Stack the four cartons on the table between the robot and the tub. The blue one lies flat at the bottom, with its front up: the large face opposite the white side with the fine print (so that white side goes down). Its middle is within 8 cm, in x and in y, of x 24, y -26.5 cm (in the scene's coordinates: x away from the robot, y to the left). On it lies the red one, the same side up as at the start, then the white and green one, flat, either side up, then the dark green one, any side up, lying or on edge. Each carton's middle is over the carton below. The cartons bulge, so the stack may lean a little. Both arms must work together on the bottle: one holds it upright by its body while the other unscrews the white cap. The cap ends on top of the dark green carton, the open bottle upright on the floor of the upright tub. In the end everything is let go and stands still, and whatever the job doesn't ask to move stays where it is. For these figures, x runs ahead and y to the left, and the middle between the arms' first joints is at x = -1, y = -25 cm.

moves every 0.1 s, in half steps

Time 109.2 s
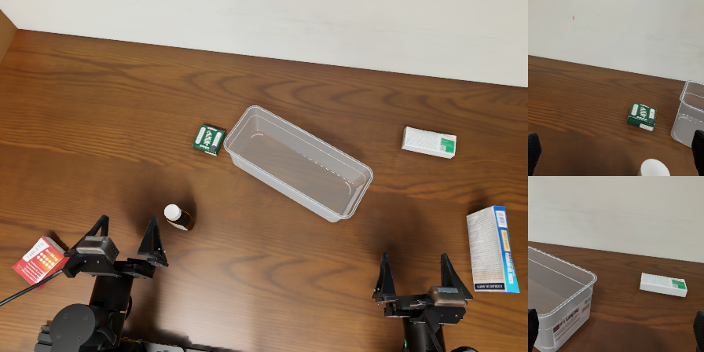C571 R564642266505509600600492496090 L440647282507510599599487494089

R480500505500494500500 L504502501491502505500
R461500508500488500500 L507506505479504511500
R415502516498474502500 L514504510457510524491
R388502524498466502500 L524486513445520536491
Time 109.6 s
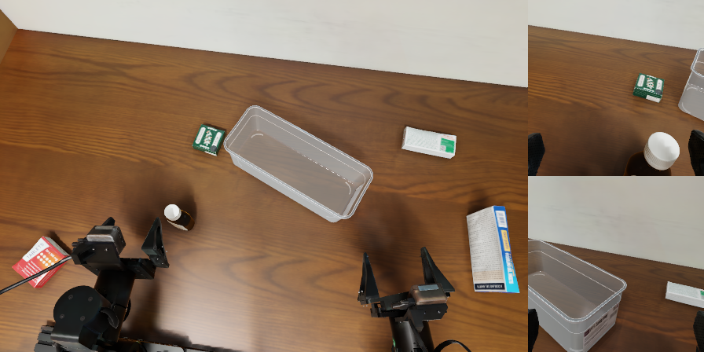C571 R552641268488507599599493512090 L440653281507533594600493495083

R367508529494462503492 L533478517438530543489
R365518532490464501492 L537478521434536546493
R361524532488462502493 L538480525434544544489
R359516532492460501500 L539478529435548542492
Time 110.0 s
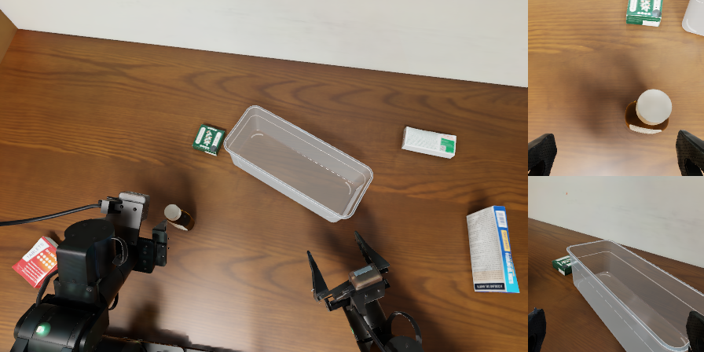C571 R526645273462511592592494539081 L444655281508576565597509478068

R354516535496456503494 L539480531434552536489
R347522534499450506500 L541482532434554532493
R343550529497444505494 L541484534437556525490
R340564523497440505500 L542486536438556519493
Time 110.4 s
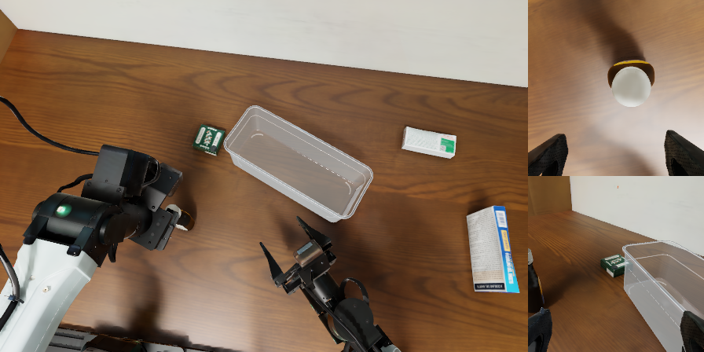C571 R503653279441513580580496559074 L447655282502598519587507451055

R339570519497438505495 L535488533453546511494
R339572517497436505500 L531492532468536505500
R342566513499436506495 L522488523488524500500
R346562510499436508500 L517488518500516498500
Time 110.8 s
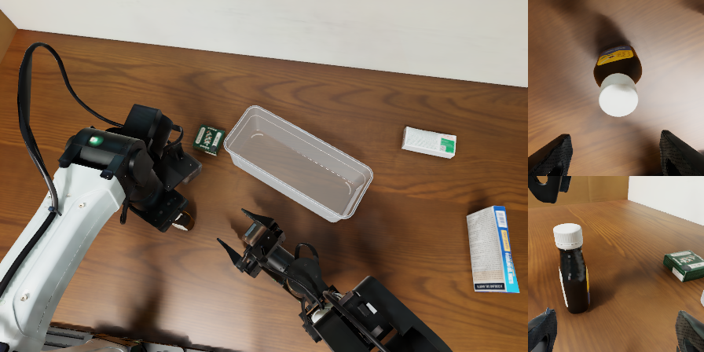C571 R479668285421516559560499580068 L450655285499600498578500438051

R377544502501448508500 L514488512504512497500
R406528495501458508500 L514490510504508497500
R444510490501474506500 L512490510504508497500
R468502490501484504500 L512490510504506497500
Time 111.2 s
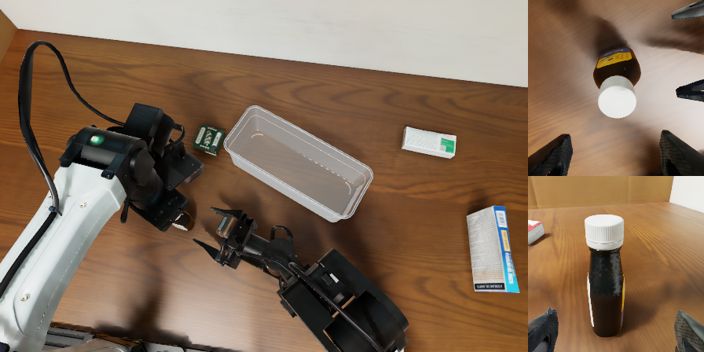C571 R466673285411513544544501590067 L450654286499600499576500436051

R480500491500490502500 L509492509
R483500496500492502500 L507498505
R486500498500494502500
R486500500
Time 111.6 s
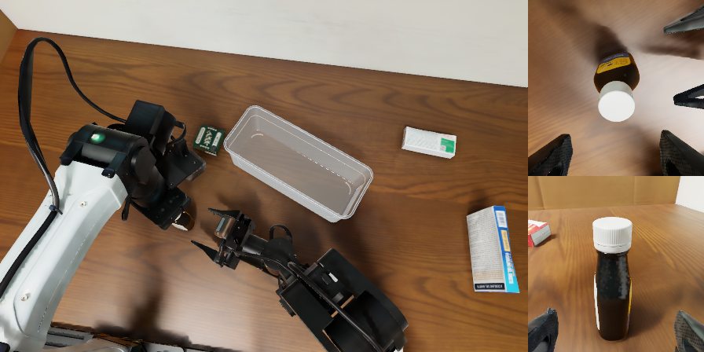C571 R465673285410513542542501591067 L451654287500600500575500434051

R490502497
R493502497
hold
hold
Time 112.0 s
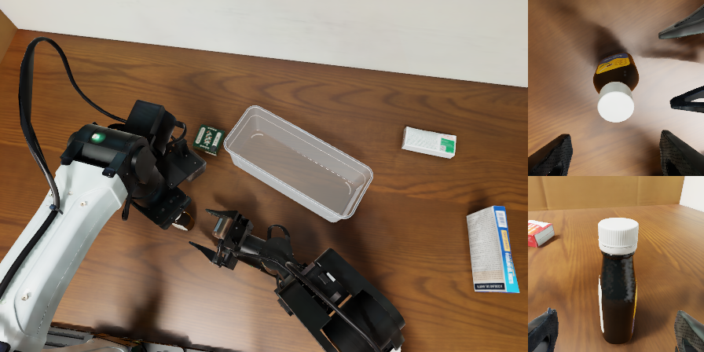C571 R464673284409512540541501591067 L451654287500600500575500434051

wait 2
R489504508 L500510498
R478510513 L498522498
R453518523 L497546496
R436524531 L497568490
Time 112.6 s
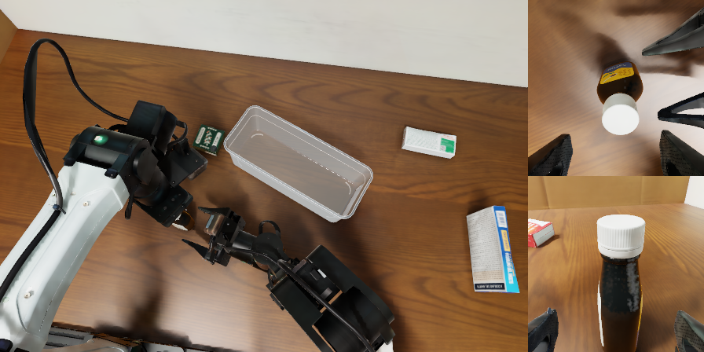C571 R458676286408513538538501592067 L452657289501600503575501434051

R442520531 L493568483492500501500
R460514530502506500500 L493556483490500501500
R485506522502508500500 L495536482492500501500
R499502518502508500500 L494524485494500501500
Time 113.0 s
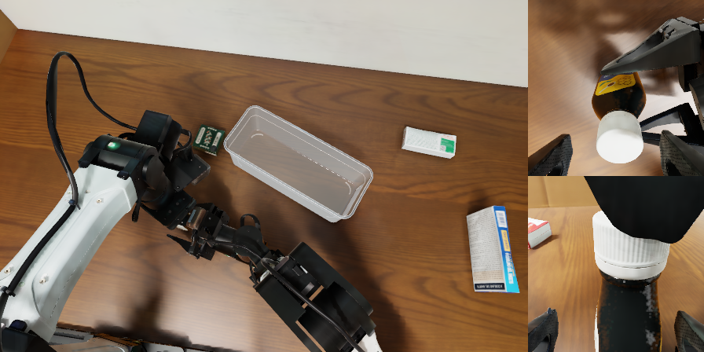C571 R450678289408513537537501593067 L452663288501600501575500434051

R504500512500508500500 L494518485
R504500512500508500500 L494516485
R503500510500506500500 L494516485
R503500510502506500500 L494516485
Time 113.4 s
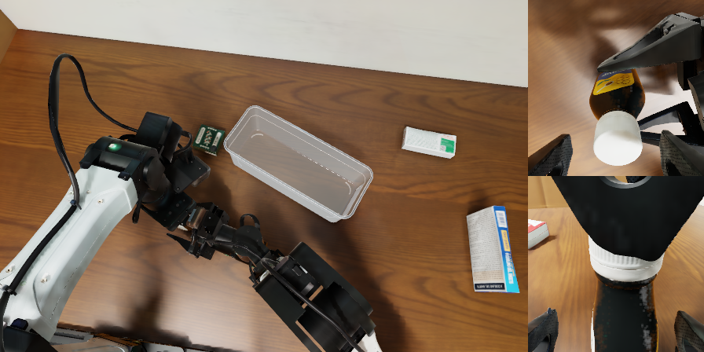C571 R450678290408513538538501592067 L452664287500600500575500434051

R503502508 L494512489
R503502506 L495506495
R503500504500502500460 L498502498500498500460
R500498502500500500460 L498498500500498500460
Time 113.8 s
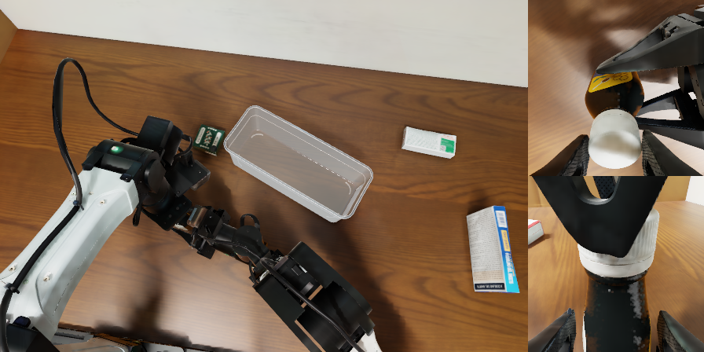C571 R451679290409513540540501592040 L451665286500600499575499434029

R500496500502500500460 L500498500500498500471
R500496500502500500468 L500498500500498500473
R500498500500500500468 L500498500500500500473
R500498500500500500468 L500498500500498500473
L500498500500484500490
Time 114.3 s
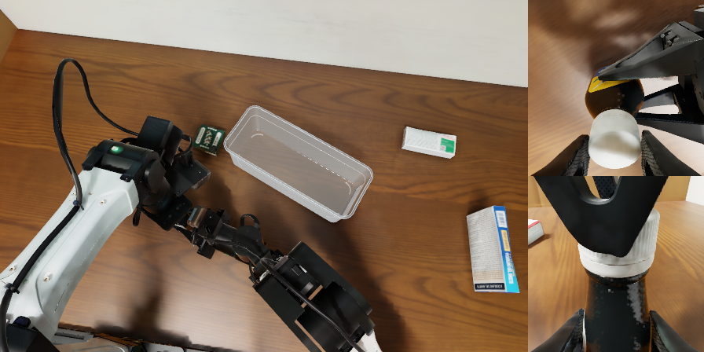C571 R451679290409513540540501592034 L451665286500600499575499434029

L500498500500470500490
L500498500500434500490
L500498500500402500490
L500498500500372500490
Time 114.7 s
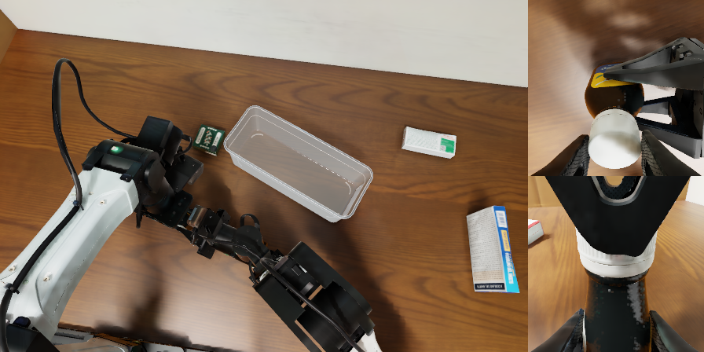C571 R451679290409513540540501592034 L452665286500600499591499458029

L500498500500356502490
L500498500500348502490
L500496500500344502490
L498494500500342502490
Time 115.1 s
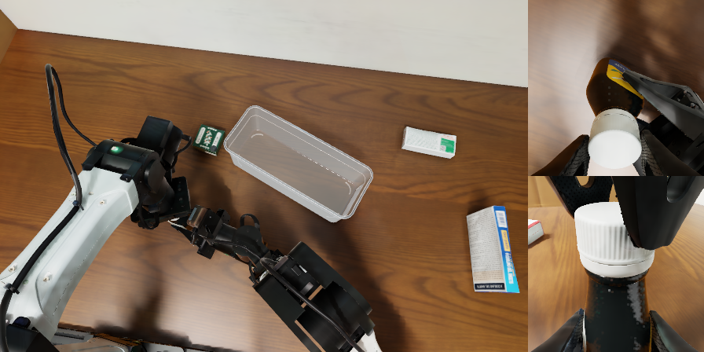C571 R451679290409513540540501592034 L453665286500600499596501528028

L498492500500342502490
L498490502500342502490
L497488505502342502490
L499482504500350502490
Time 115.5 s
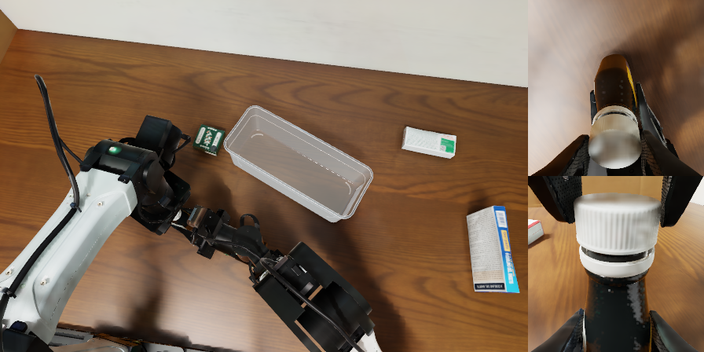C571 R451679290409513540540501592034 L455664287500600499551501586028

L498478502500358502490
L499460504500392502490
L499442504500420502490
L499444506502452502490
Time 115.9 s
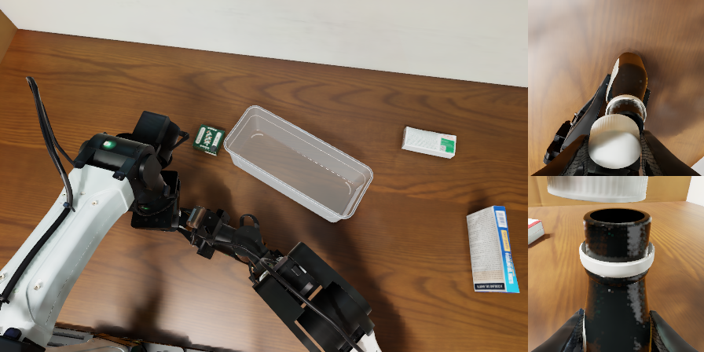C571 R451679290409513540540501592034 L455659286499600495503505600028

L500450516508472501490
L500464514508486501490
L500474512506492501490
L499480510506494501490
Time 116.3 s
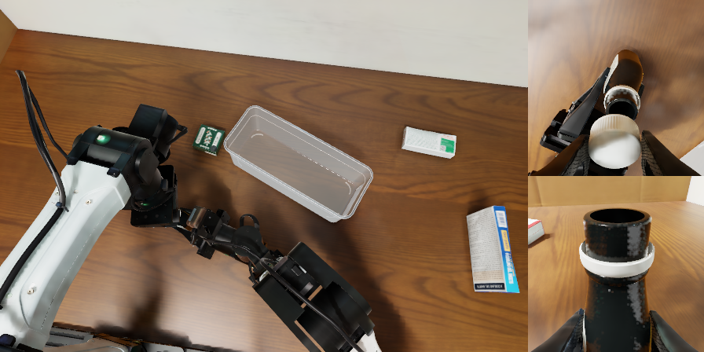C571 R451679290409513540540501592034 L455656287500600496496504600028

L499482510506494501490
L499482510506496501490
L497482510506496501490
L497486508
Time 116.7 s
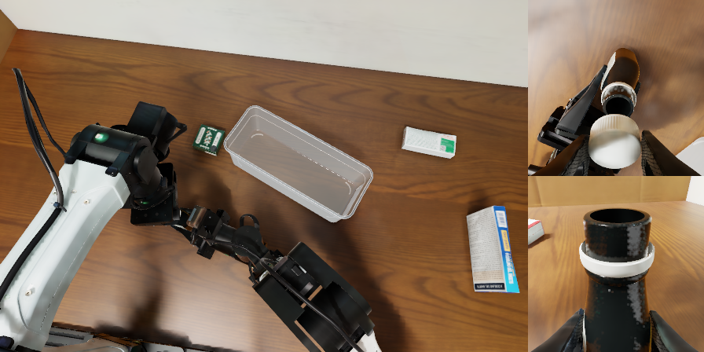C571 R451679290409513540540501592034 L455655288500600497494503600029

L497490505
L496494503
L496494503
L496496503
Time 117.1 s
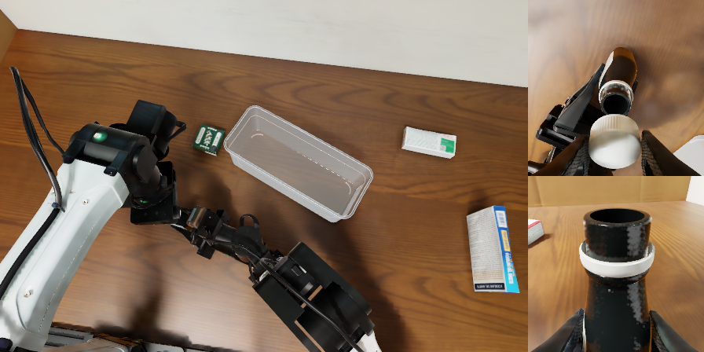C571 R451679290409513540540501592034 L455654288500600498493502600029

L498496502
L498498500
hold
hold
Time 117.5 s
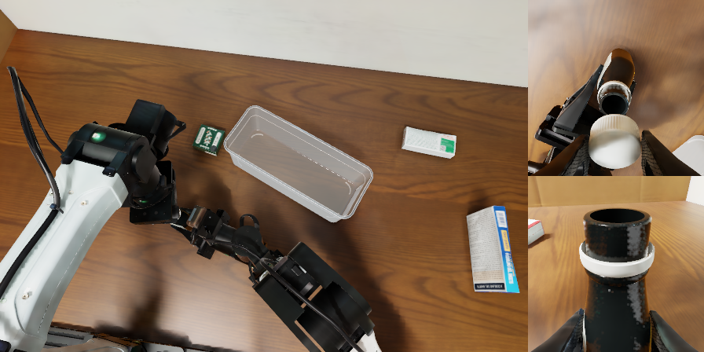C571 R451679290409513540540501592034 L455654288499600498493502600029

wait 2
R500498500500500500524 L490500518
R500498500500500502524 L479498535
R500498500500500502520 L455496579
L431504611494504501490
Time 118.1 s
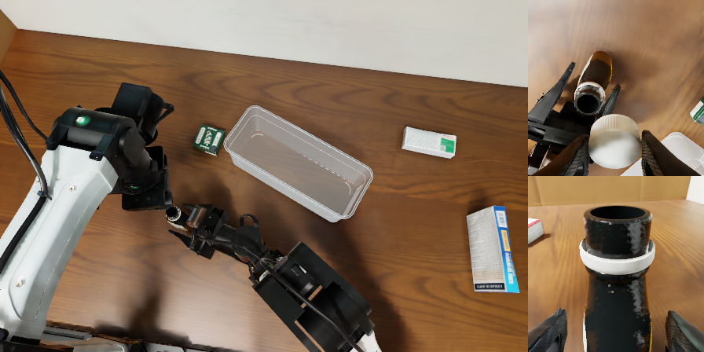C571 R451679290409513540540501592056 L451650297500600501490499600029

R500492500499500496500 L420508631494506501490
R500488500496500488500 L420508631494510501490
R500470500490500475500 L438510604494512499490
R500448502491500467500 L453516580496512499490
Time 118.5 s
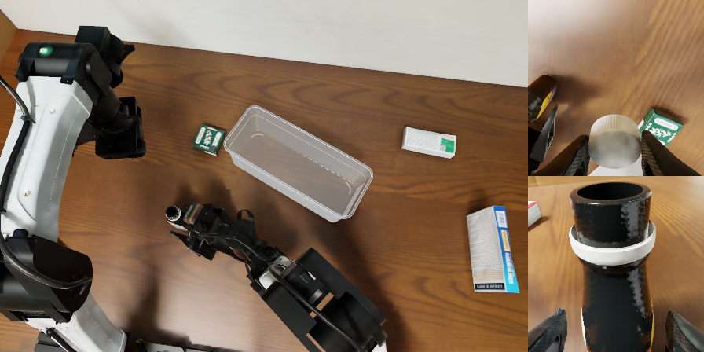C571 R451681290412529537541506591056 L439648317500600501490499599029

R499434504492500461500 L476520542494510499490
R495432505492498457500 L489522520494508499490
R487440510491498453500 L497524505494506499490
R480440513493498454500 L497526505494506499490
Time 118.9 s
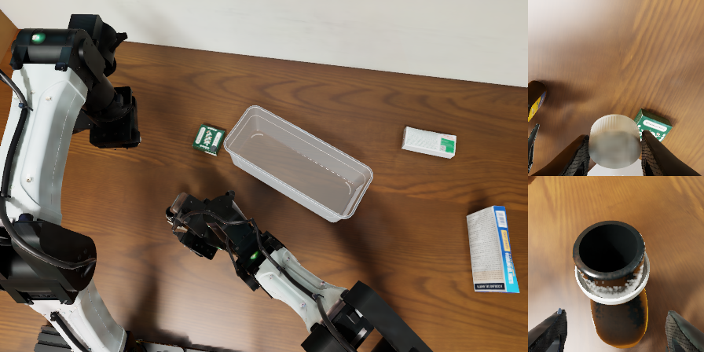C571 R454677288427562529544509590056 L437647320500600501492499600029

R478444515493496452500 L496526503494506499490
R480452517493494451500 L496526503492504499490
R479456519493492452500 L496526501494504499490
R477476520493490452500 L496520503
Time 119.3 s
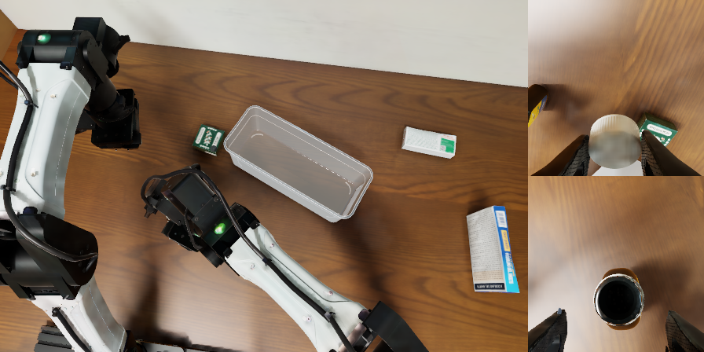C571 R454668288449584519544506589056 L436650321500600499494501600029

R482510515492490459500 L498508498
R484524512496490470500 L500506498
R487526510500492484500 L502506498
R487520506503494492500 L502506498
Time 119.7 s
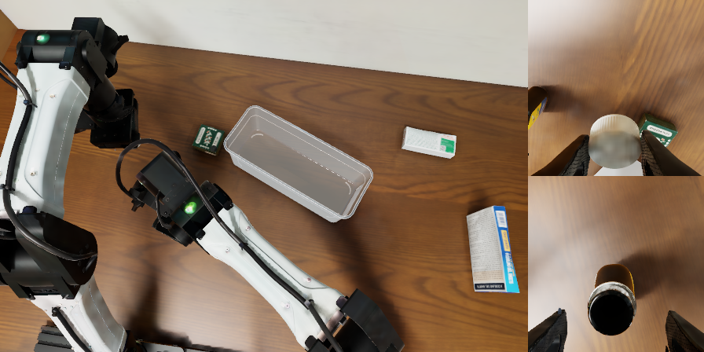C571 R454667290462591515543503590056 L436650321500600499495501600028

R488520502501494494500 L502506498
R488524500499494496500 L502504498
R486524500499494496500
R488526498499494496500
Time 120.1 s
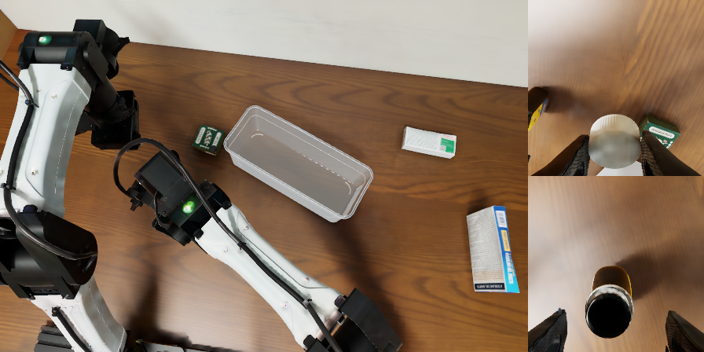C571 R453668290463592516543502590056 L436651320500600498495502600028

R490522497
R493512497
R496502501500498500460
R496496503500500502460
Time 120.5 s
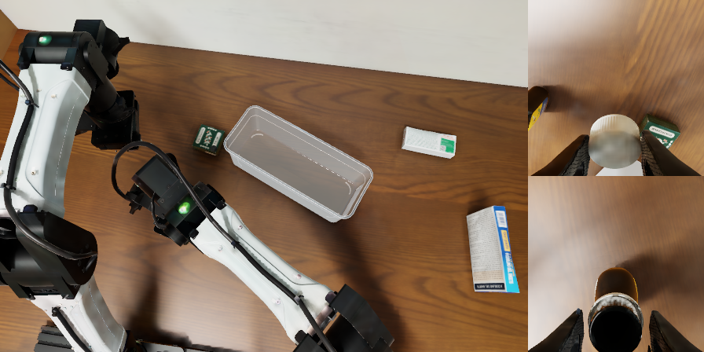C571 R452670290464592515541502591033 L436651320500600498495502600028

R498498502500500500465
R500500500500500500473
R500500500500500500473
R500500500500500500473
R500488500
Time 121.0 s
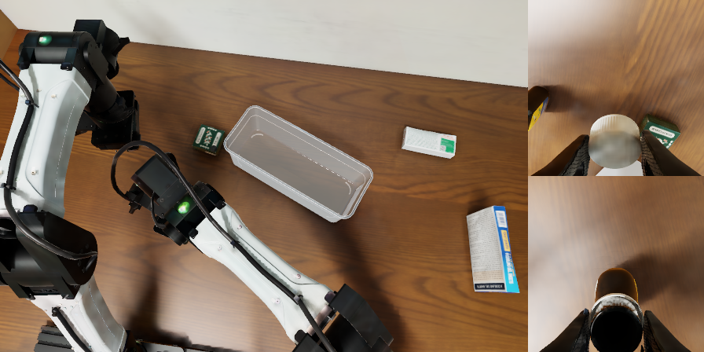C571 R452670290464592514541502591029 L436651320500600498495502600028

R500476500
R504448501
R505420505
R527398516505502507490
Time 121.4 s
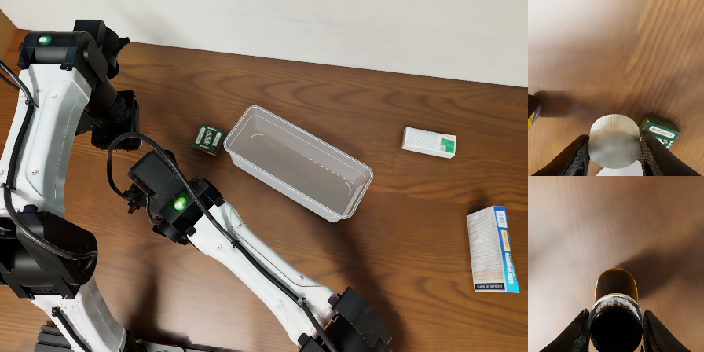C571 R454666288468594511540503591029 L436651320500600498495502600028

R546390526507502509490
R579386531505502507490
R601364542510502511490
R606344545514502516490 L511506506500506500490
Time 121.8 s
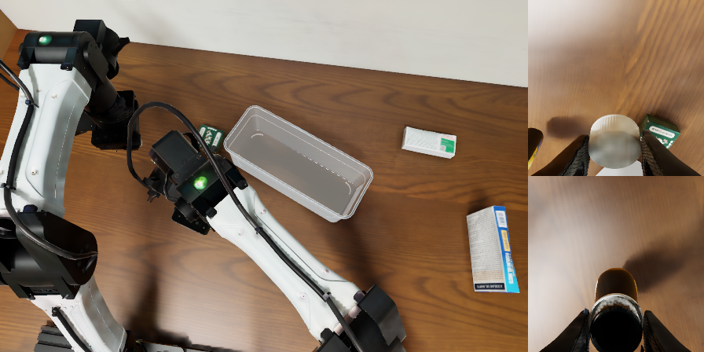C571 R467660292474596508543504590029 L436651320500600498495502600028

R602338538515498518490 L522514515500514500490
R599348528515496518490 L555534530502532500490
R597362526512496516490 L580554547504550501490
R604382523510496515490 L612566559506568501490
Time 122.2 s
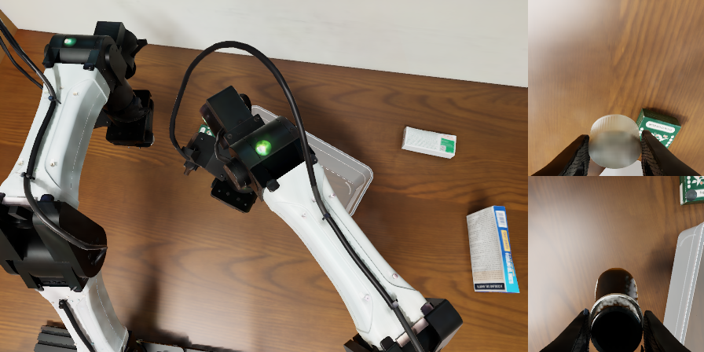C571 R485644298473596510544504590029 L443657325500600500508500600028

R609394525512496516490 L620570561506576501490
R615414524512496516490 L614564562508576501490
R618424521514494516490 L608556563510572501490
R622436517514494516490 L584538550508560501490
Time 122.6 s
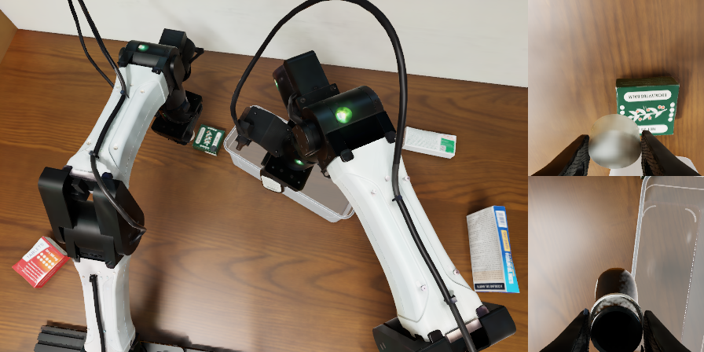C571 R505638305470595512546503589029 L460670334500600502542498591028

R623448511510494515490 L564524539508546501490
R618460505508492513490 L538506523508530499490
R610464504508492511490 L524494515506518499490
R579464501508492513490 L520490511506512499490
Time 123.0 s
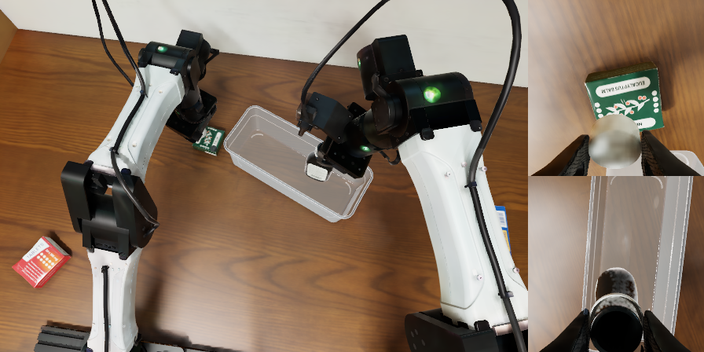C571 R527636309469594513547503588029 L464673337501600503553497585028

R552462499510492513490 L518492510504510499490
R518462497510492513490 L517494506502508500490
R499464496510492511490 L517494506504508499490
R495468495508496511490 L514496502502506500490
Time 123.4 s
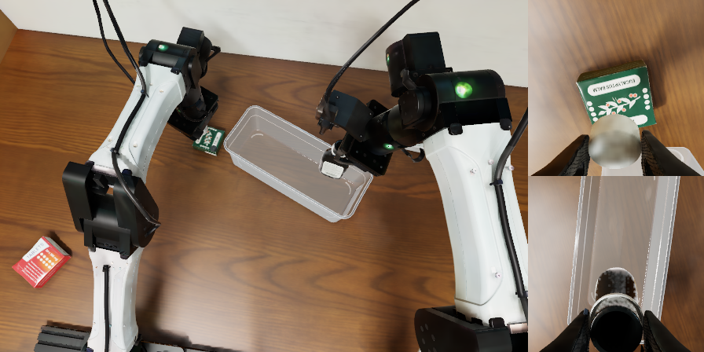C571 R532635310468594514544502590029 L465672338501600505555495583028

R495470493506498511490 L510498499
R495472493504500512490 L506498501
R497472492503500510490
R497474496505500507490
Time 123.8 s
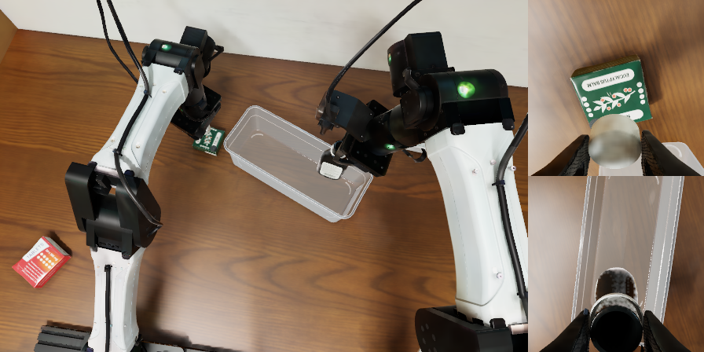C571 R531634309465593513544504590029 L466672338502600506556494582028

R500478498505500505490
R499482496
R501482496
R501486496
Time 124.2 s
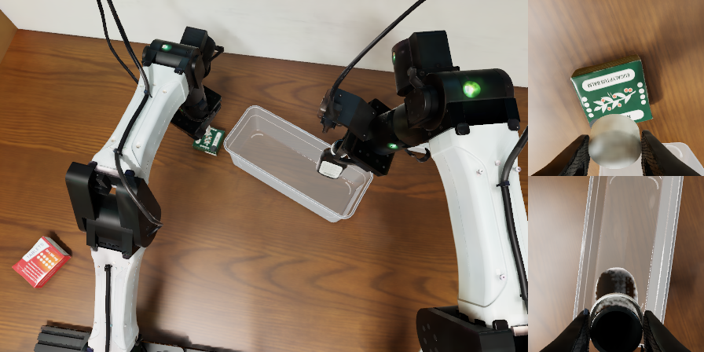C571 R531633309463592514544504590029 L466672338501600505556495582028

R500488498
R500492498
hold
hold
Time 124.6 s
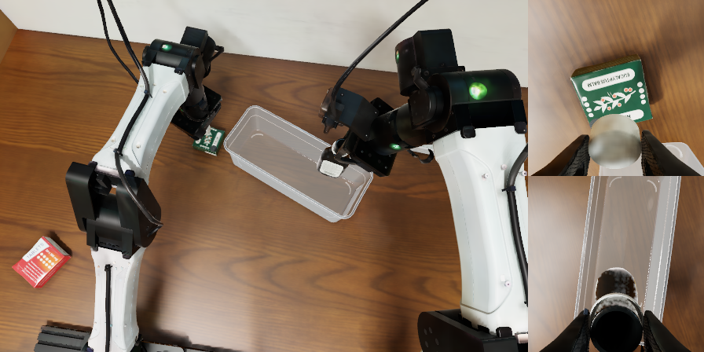C571 R531631309463592515544503590029 L466672338501600505556495582028

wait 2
R500516500500500500505 L500514498496500501505
R500530502 L500530498492500503500
R500568502 L502554500490500503500
R500602500 L502570500488500504500
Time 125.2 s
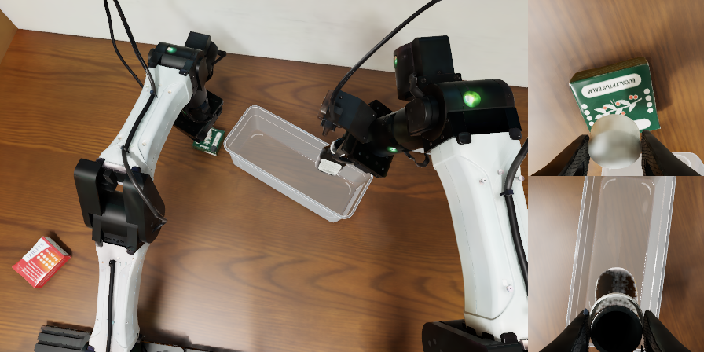C571 R531635310463591519544499590029 L466677337500600501557499582029

R499628494492500499500 L500558500492500503500
R500638488490500499500 L501540504
R500632484492500499500 L501514506
R501622482492500499500 L498508500
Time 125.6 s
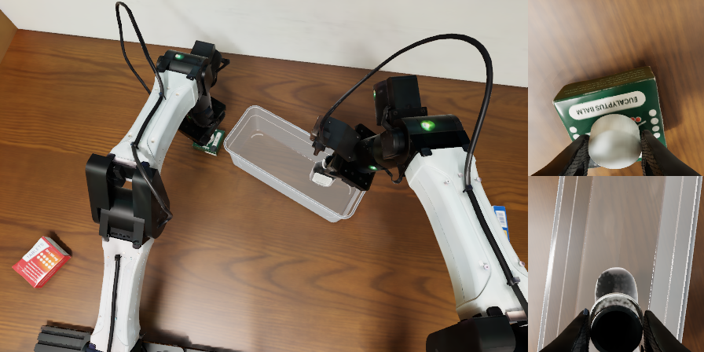C571 R531656311463591517544501590029 L467683338500600499557501582029

R500604484494500499500 L497508496
R500590486494500499500 L497508496
R500570488494500499500 L497508496
R500560488492500499500 L497508496
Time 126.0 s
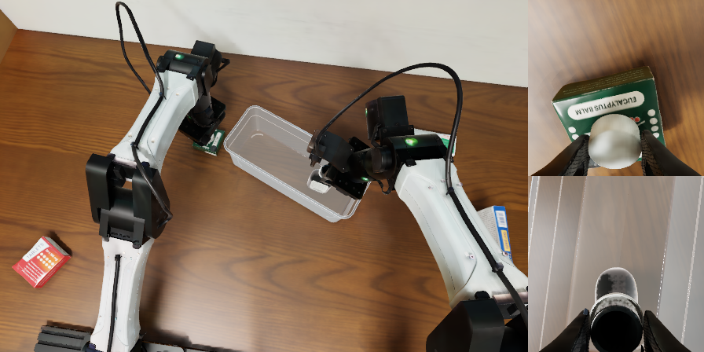C571 R531666310463591518544500590029 L467683338500600499557501582029

R498548488492500499500 L495508495
R498544488492500497500 L495506495
R500542486490500497500 L497502496498500502514
R500540488490500497500 L497500496
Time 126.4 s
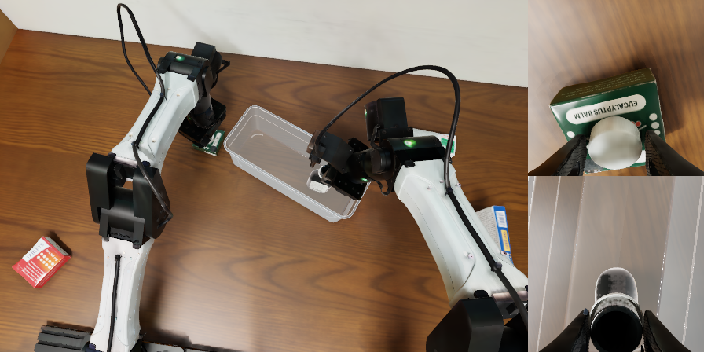C571 R531666311463591519544499590029 L467684338500600499557501582033

R500540488492500497500 L498500498500500500496
R500540488492500497500 L496500499500500500490
R500538488492500497500 L498496500500500500494
R501530492492500499500 L498494502
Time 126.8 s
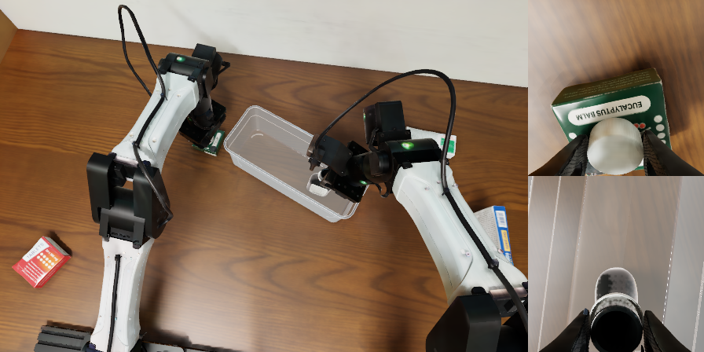C571 R531669309463591517544501590029 L467685337500600498557502582030

R501522496 L498494502
R502516498 L499494504
R500516498 L499494504
R500516498 L499494504
R502514498496502499525 L499494504502500500536
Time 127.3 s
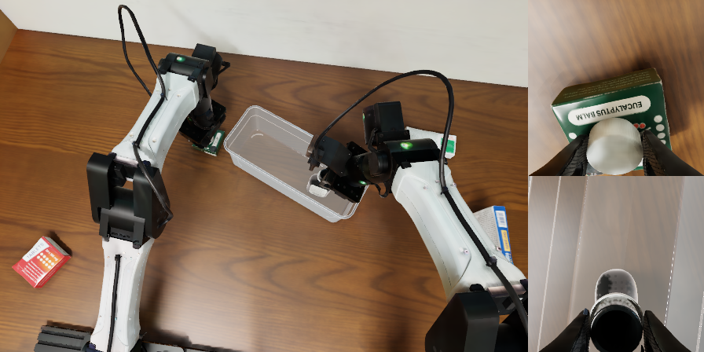C571 R531670309462591516544502590034 L467685337500600498557502582039

R504514497496502499525 L499494504502500500536
R504508497497502496514 L499496504502500500517
R504494499 L499496504
R502488502 L501496504
